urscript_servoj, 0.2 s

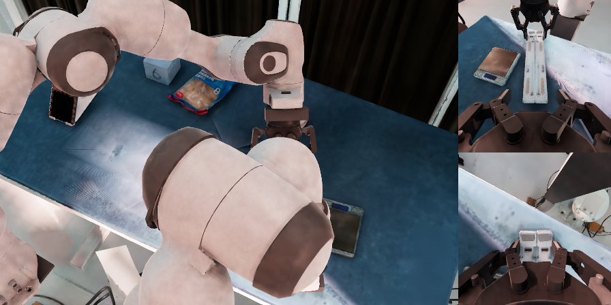R joints -16 1 7 -174 -2 175 96, 289 -294 20, 0 0 -100, -52 85 0, 56. L joints -8 51 -27 -83 -16 110 83, 495 -169 73, -55 -36 -75, -52 85 -2, 85. Camera -158 -399 1193, 47 27 -84, 50 -86 0
servoj([-0.2815, 0.0201, 0.1268, -3.0334, -0.0285, 3.0524, 1.6729]) # right
rq_move(88) # right
servoj([-0.1464, 0.8925, -0.4652, -1.4525, -0.2857, 1.9165, 1.4428]) # left
rq_move(0) # left

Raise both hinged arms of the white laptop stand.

servoj([-0.2804, 0.0582, 0.1074, -3.0109, -0.0743, 3.0631, 1.6910]) # right
rq_move(208) # right
servoj([-0.1630, 0.9100, -0.4532, -1.4083, -0.2609, 1.8888, 1.4121]) # left
